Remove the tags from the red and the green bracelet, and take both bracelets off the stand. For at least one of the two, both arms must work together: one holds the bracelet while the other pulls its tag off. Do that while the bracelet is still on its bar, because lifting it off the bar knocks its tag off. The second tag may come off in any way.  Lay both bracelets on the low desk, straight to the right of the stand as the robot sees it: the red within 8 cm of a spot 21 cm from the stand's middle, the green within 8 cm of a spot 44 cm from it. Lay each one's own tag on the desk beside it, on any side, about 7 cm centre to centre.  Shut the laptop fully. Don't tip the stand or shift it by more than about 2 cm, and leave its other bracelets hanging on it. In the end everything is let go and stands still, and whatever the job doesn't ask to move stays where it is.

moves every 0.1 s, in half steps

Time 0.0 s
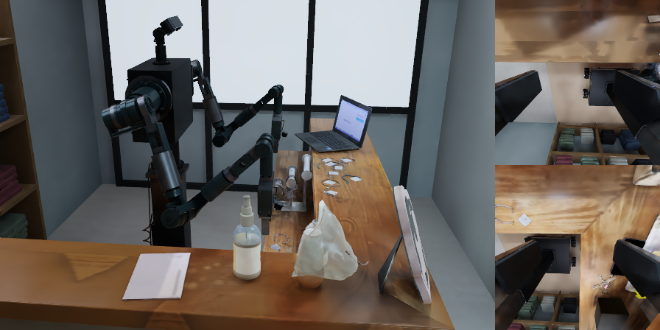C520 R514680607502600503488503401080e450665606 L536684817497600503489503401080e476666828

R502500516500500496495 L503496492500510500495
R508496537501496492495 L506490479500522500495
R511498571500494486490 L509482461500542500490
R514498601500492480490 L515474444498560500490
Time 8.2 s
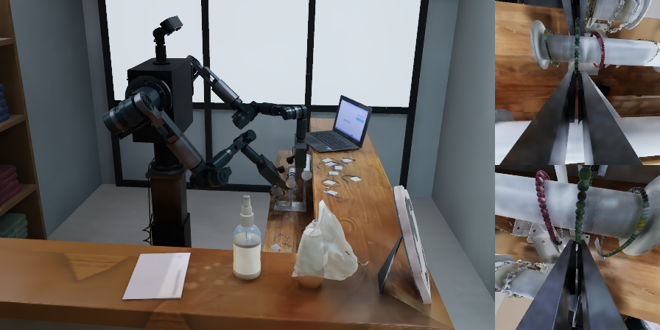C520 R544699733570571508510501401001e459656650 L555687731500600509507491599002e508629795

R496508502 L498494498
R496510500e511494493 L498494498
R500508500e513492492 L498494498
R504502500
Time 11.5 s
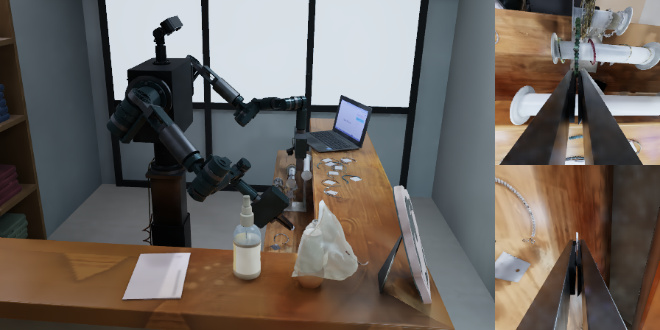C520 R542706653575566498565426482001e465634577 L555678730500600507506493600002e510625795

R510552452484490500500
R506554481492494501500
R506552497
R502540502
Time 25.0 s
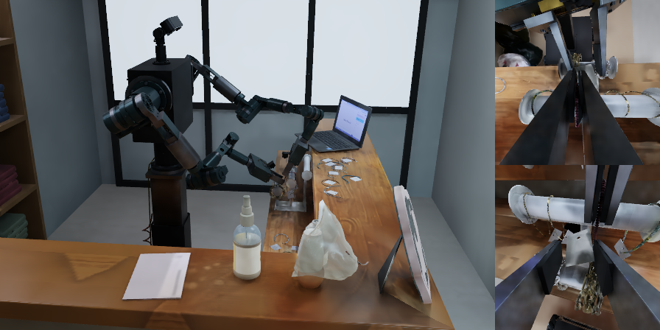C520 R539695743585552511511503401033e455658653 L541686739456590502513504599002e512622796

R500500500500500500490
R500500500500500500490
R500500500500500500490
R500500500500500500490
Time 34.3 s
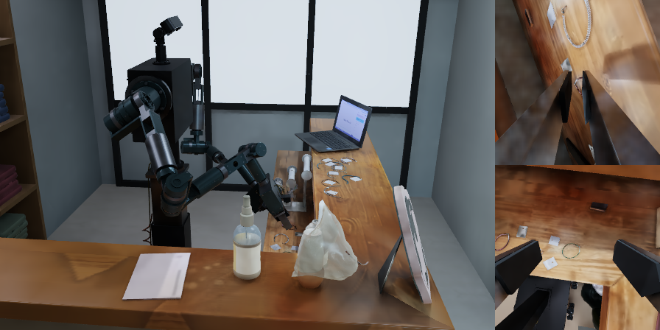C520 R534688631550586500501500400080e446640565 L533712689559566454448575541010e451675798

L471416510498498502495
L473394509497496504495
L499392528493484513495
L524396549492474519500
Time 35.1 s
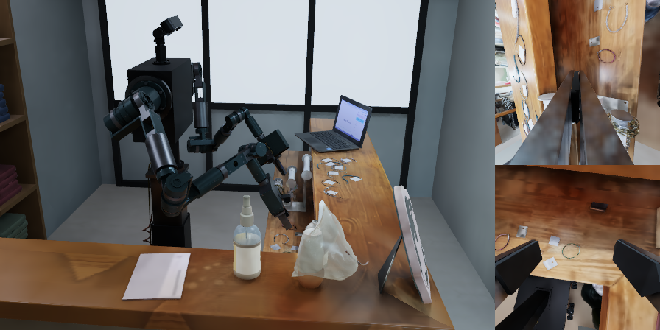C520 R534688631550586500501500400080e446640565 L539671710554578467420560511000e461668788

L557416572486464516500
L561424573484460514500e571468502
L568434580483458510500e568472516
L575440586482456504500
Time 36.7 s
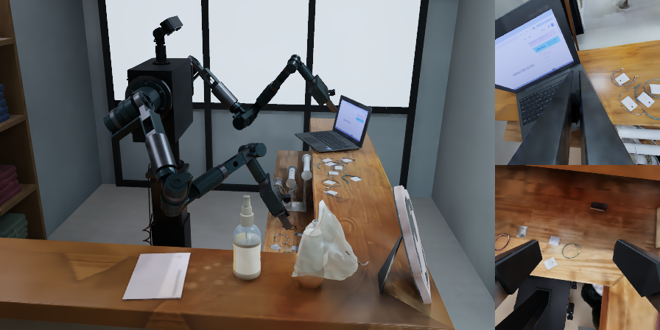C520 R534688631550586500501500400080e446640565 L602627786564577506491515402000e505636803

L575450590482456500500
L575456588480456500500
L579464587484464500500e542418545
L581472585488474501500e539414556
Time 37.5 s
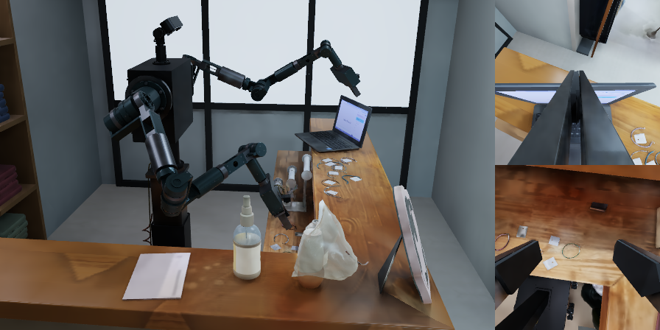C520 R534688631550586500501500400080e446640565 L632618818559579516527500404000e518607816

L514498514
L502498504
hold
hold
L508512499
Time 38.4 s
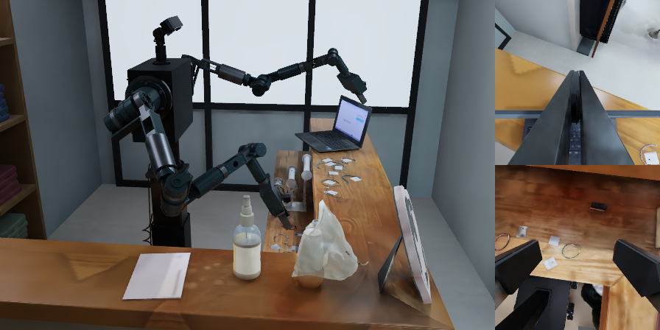C520 R534688631550586500501500400080e446640565 L640627819558580516527500404000e519602816

L506536501500498504500
L477516497499498506500
L450498490499500508500
L439496481497502508500e491548509
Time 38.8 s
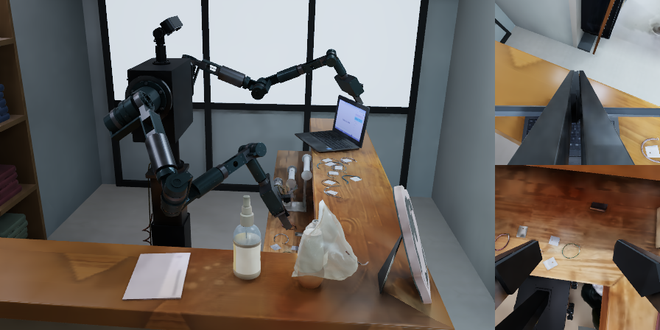C520 R534688631550586500501500400080e446640565 L634629818555582516528500404000e518607816

L433502478495500511500e491544509
L421512479496500515500
L413520476496500519500
L414530474496500517500
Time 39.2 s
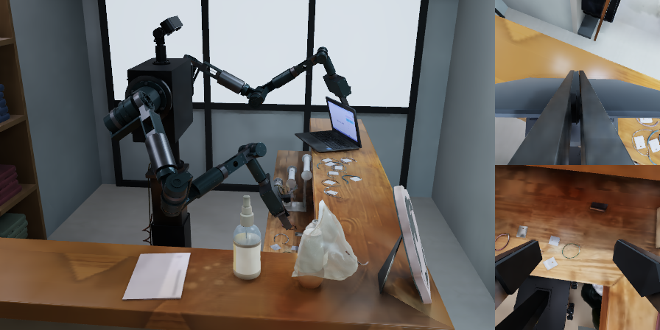C520 R534688631550586500501500400080e446640565 L616632813544589514528501404000e515617816

L418536474495500513500
L425550477495500509500
L429562476497500506500
L437574479499500506500
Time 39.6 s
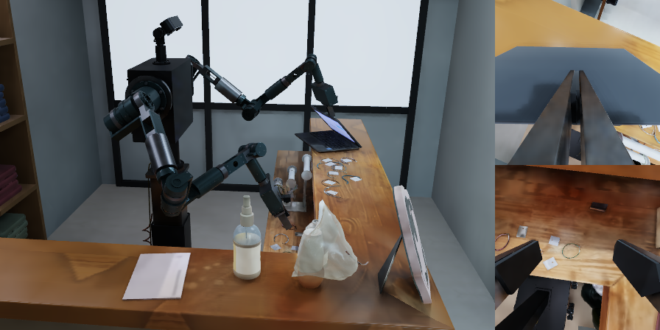C520 R534688631550586500501500400080e446640565 L601641809539592511528500404000e510630813

L446580484499500506500
L460582487499500506500e463558514
L471586489499500506500e466552518
L480570498499500506500
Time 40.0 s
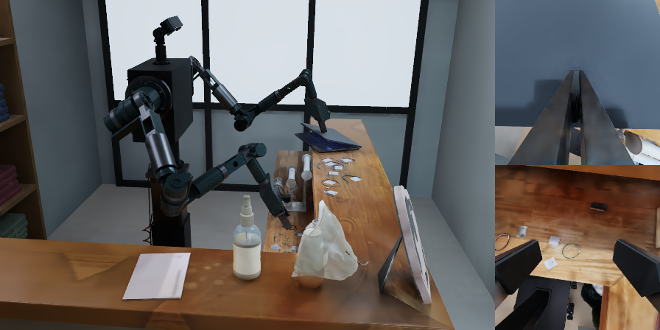C520 R534688631550586500501500400080e446640565 L592660805534594510528500404000e502644814

L488558499499500506500
L494538501
L498524502
L500518504
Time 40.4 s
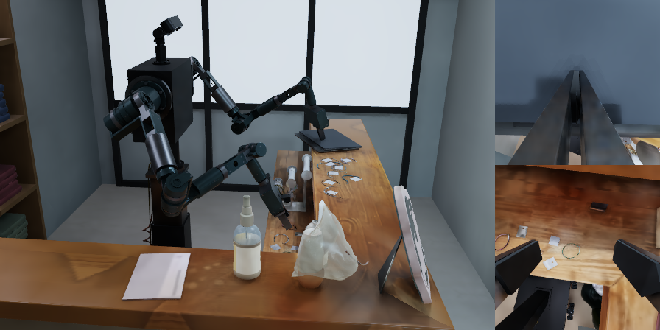C520 R534688631550586500501500400080e446640565 L591667805532594510528500404000e499647815

L498516502
L498510502
L500504502e499502512
L500504500e499500512
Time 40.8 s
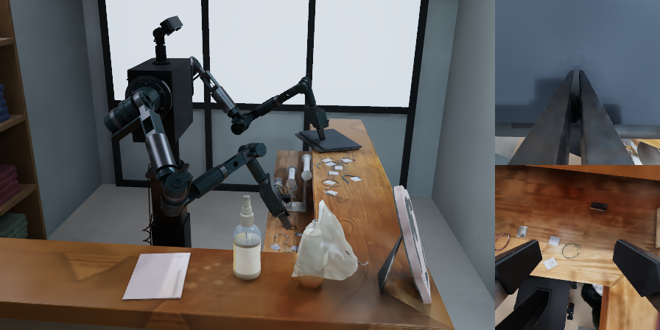C520 R534688631550586500501500400080e446640565 L591668805533594510528500404000e499647816

L500504502
L500504502
L500504502
L500504500
L500504502
L500504502
L500504500
L500504502
L500504502
L500504500
L498486500
L496470498
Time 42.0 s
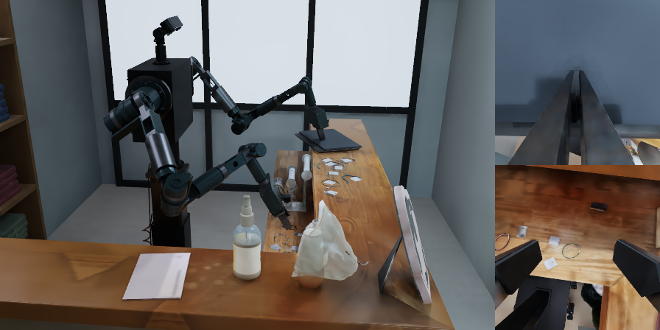C520 R534688631550586500501500400080e446640565 L591667805532594510528501404000e499647816

L476446501500500498540
L460426505500500498540
L438438507500502500540
L419452510500502500540
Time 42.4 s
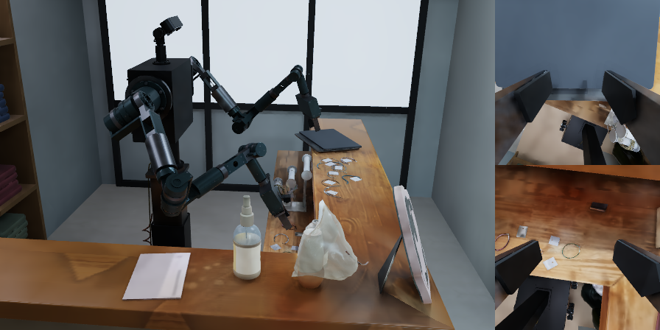C520 R534688631550586500501500400080e446640565 L579654807532594510528501404065e500647816

L438470505500500498524
L464482502
L484492500
hold
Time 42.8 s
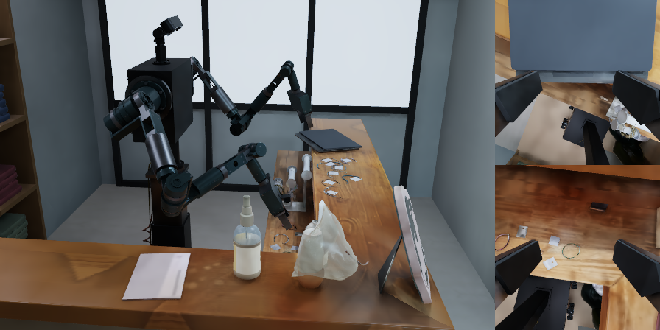C520 R534688631550586500501500400080e446640565 L572650808533594510528500404079e498649816

hold
hold
hold
hold
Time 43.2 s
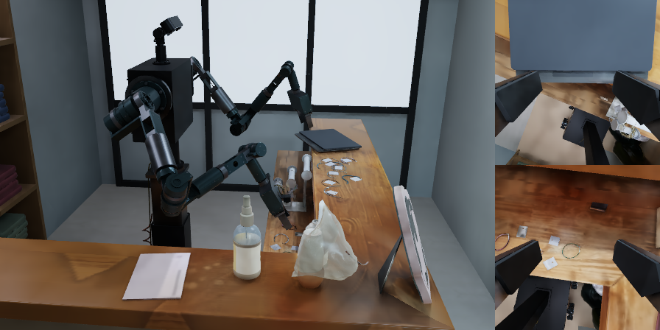C520 R534688631550586500501500400080e446640565 L572650808533594510528500404079e498649816

hold
hold
hold
hold
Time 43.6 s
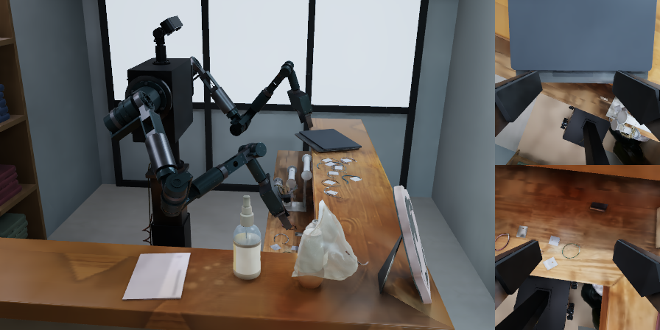C520 R534688631550586500501500400080e446640565 L572650808533594510528500404079e498649816

hold
hold
hold
hold
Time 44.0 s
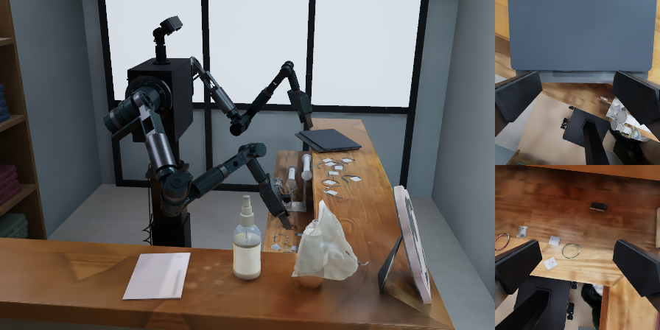C520 R534688631550586500501500400080e446640565 L572650808533594510528500404079e498649816

done
